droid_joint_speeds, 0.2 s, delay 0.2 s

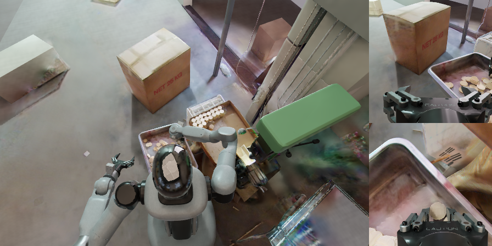R joints 3 73 -68 78 147 4 69, 467 -15 560, 14 -6 -99, -41 -91 0, 33. L joints 133 -53 -70 -136 -45 17 9, 299 331 784, 79 -20 -58, -24 -97 0, 101. Camera -144 -34 2044, 46 -2 -89, -5 -100 -1

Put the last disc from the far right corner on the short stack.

[0.15, -0.06, 0.02, 0.20, 0.05, -0.17, 0.12, 0.73, 0.00, 0.00, 0.00, 0.00, 0.00, 0.00, 0.00, 0.00]
